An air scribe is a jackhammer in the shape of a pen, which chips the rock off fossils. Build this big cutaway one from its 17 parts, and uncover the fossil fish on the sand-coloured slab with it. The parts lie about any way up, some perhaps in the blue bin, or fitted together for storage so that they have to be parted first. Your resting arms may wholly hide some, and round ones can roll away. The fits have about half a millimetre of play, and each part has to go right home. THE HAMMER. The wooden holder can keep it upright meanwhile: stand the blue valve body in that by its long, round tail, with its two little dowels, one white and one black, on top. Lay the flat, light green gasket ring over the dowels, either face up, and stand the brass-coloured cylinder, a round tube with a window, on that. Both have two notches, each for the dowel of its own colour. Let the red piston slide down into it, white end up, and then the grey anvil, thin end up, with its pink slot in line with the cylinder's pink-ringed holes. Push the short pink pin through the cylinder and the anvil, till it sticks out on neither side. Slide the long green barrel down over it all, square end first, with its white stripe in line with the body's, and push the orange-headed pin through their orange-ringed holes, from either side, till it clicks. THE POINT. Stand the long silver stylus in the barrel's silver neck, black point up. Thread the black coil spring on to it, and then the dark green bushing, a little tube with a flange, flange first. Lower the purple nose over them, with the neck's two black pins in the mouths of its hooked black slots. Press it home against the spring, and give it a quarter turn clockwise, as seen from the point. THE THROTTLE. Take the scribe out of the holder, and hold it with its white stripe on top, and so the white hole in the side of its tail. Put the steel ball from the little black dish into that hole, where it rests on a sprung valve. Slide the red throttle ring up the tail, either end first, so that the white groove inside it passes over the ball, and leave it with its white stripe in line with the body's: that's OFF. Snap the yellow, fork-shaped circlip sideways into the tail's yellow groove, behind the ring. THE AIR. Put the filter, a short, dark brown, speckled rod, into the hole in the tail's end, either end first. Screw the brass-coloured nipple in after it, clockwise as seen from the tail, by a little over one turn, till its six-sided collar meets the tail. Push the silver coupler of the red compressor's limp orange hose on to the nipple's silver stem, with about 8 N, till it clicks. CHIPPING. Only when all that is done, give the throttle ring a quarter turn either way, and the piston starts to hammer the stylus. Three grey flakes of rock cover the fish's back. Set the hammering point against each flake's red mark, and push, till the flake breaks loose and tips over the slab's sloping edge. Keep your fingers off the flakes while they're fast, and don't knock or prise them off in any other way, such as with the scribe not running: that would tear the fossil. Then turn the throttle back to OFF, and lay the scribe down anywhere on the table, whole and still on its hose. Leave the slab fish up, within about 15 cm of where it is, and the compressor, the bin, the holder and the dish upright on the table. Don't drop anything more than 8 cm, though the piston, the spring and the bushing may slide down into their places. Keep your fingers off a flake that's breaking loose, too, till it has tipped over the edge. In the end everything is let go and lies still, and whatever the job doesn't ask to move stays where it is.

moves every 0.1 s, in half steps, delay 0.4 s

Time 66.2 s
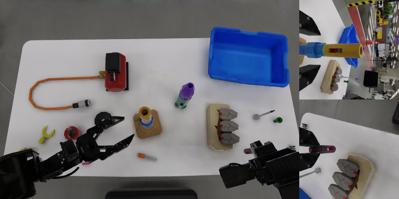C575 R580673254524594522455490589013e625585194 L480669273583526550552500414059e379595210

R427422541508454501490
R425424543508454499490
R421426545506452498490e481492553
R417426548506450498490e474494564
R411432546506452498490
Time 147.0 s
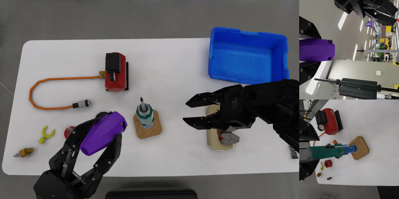C575 R524638276441580509473492404038e616577214 L478593262560476576421500562043e367587180

R601558477487528487500
R593554480487526489500
R599556481487530487500
R605558479487532487500
R609560477487532487500
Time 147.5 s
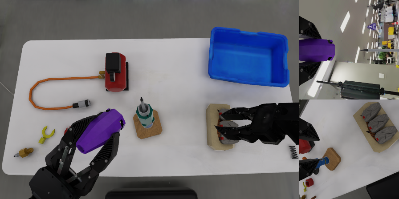C575 R551652271454587515448487415038e623579201 L477591262561474575422500563043e367586179

R609560477485530487500
R601558479485528489500
R599554481489528489500
R605556479489530487500
R607560477487532487500
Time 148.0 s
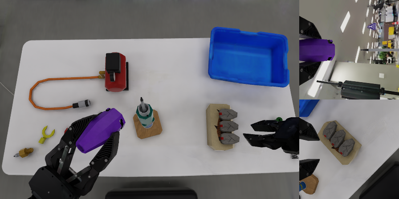C575 R577666266469594515426486434038e626580192 L477591263561474575422500563043e367586179

R603558479487530487500
R597554480487528489500
R599556479487530489500
R607560479487532487500
R603558479487530487500e491532523
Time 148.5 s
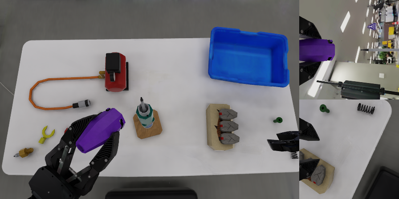C575 R604681261483598512410490458038e626581190 L477591263561474575422500563043e367586179

R595552480487528489500e490536525
R575542483491520491500
R557530488493514492500
R530514496498508494500
R512506499
